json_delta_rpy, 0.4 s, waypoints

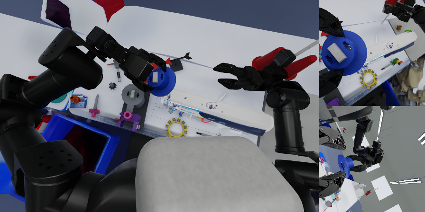R 418 -91 340, -23 94 25, 87 31 -38, 53. L 358 112 309, 5 -57 -82, -87 37 -31, 72. Camera 149 58 863, 20 5 -98, 24 -97 0

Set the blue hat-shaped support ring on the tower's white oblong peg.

{"right": {"position": {"x": 0.3, "y": -0.4, "z": -0.2}, "rotation": {"roll": 0.2, "pitch": 0.4, "yaw": 0.1}, "grip": 0.58}, "left": {"position": {"x": -27.2, "y": 88.2, "z": -104.1}, "rotation": {"roll": 22.3, "pitch": 4.1, "yaw": -6.6}, "grip": 0.63}}
